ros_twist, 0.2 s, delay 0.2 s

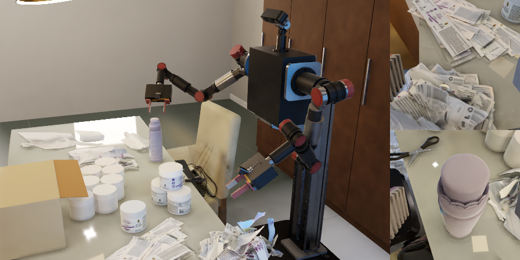R 443 -477 262, 30 69 -65, 92 -39 1, 70. L 409 412 231, 81 -10 -58, -17 -98 -5, 69. Camera 985 1617 941, -32 -88 -34, -94 34 0

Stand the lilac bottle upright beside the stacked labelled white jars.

right_twist: {linear: {x: 0.003, y: 0.010, z: 0.000}, angular: {x: 0.00, y: 0.00, z: 0.00}}
right_gripper: {position: 0.070}
left_twist: {linear: {x: 0.004, y: -0.007, z: 0.005}, angular: {x: 0.00, y: -0.02, z: -0.02}}
left_gripper: {position: 0.070}
